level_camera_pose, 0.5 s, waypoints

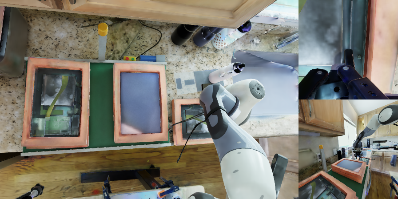R 509 889 122, -1 100 -1, -4 1 100, 54. Camera 934, 24 96 13, 97 -24 0
R627722281499600499496501600054

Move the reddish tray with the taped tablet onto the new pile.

R628724281500600499497501600054
